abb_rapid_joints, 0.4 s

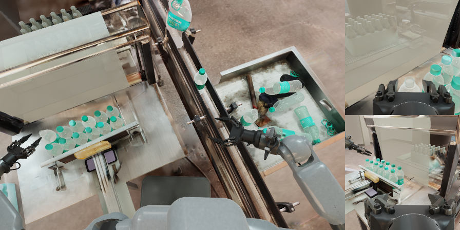R joints 7 -8 -29 123 81 -24 -44, 392 -135 389, 35 85 -40, 93 -38 0, 89. L joints 101 -27 -93 -68 -35 18 69, 376 701 234, 84 -26 -48, -30 -95 0, 55. Camera 116 27 1228, 37 1 -93, 2 -100 0
T_ROB_R: MoveAbsJ [6.7,-7.8,-29.1,123.3,81.1,-24.2,-44.0], vmax, fine, tool0;
T_ROB_R: g_MoveTo 88.9;
T_ROB_L: MoveAbsJ [101.4,-26.6,-92.8,-67.6,-35.2,17.9,69.3], vmax, fine, tool0;
T_ROB_L: g_MoveTo 55.0;

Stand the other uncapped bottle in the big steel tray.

T_ROB_R: g_MoveTo 89.4;
T_ROB_L: MoveAbsJ [100.7,-26.3,-90.6,-67.5,-36.1,17.2,67.9], vmax, fine, tool0;
T_ROB_L: g_MoveTo 55.4;
